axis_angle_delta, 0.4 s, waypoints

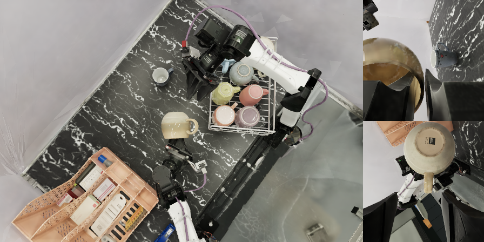R 363 -101 306, 11 86 -51, -38 -43 -82, 59. L 331 12 191, 18 -97 -14, -21 10 -97, 8. Camera 278 68 1057, 9 -10 -99, -78 -62 0

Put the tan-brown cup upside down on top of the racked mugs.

right position: 0.0 0.0 0.0; gripper: 6.0
left position: 0.4 0.0 0.3; rotation: -0.22 -0.30 0.93 0.9; gripper: 0.0
